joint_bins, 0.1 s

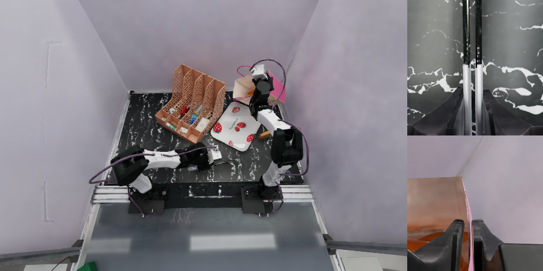R joints 8 99 72 38 33 -38, 523 -338 336, 89 -42 17, -44 -72 54, 5. L joints -59 88 38 3 16 12, 144 -18 39, 11 -71 -70, -98 -19 4, 13. Camera -196 10 951, 51 0 -86, 0 -100 -1

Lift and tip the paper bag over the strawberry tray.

127 127 123 132 115 122 0 128 132 123 135 128 128 0
